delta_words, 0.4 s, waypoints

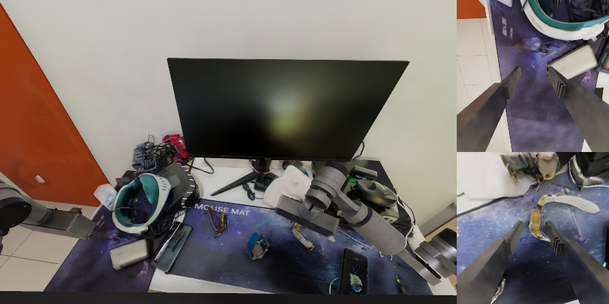R 244 654 338, 17 94 30, 87 0 -49, 35. L -438 603 270, 2 99 17, 99 1 -15, 40. Base. Camera 716, 0 68 73, 100 0 0

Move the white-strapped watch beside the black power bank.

R right 6 down 28 away 10 close 1 L right 0 open 1 B500500500
